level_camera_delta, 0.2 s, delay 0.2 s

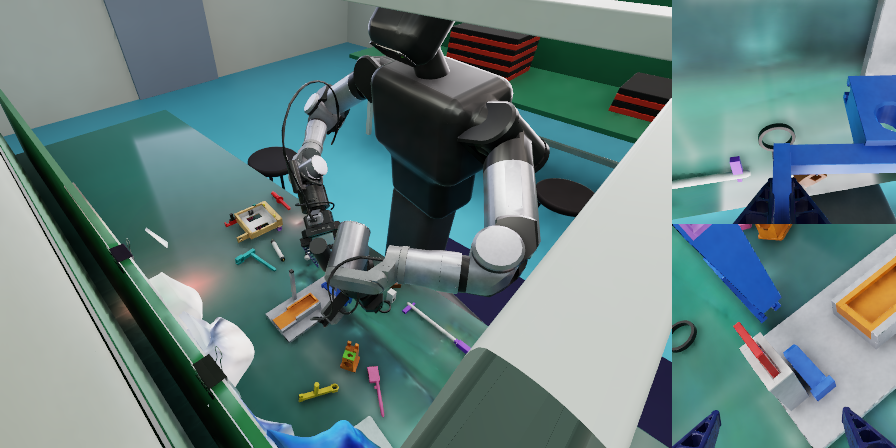R -22 792 744, 25 56 -79, -96 27 -11, 70. L 78 756 573, 16 94 31, -65 -13 75, 10. Camera 871, 0 65 76, 100 0 0

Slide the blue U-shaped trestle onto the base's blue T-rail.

R500500500500500500499 L493503507498501489490
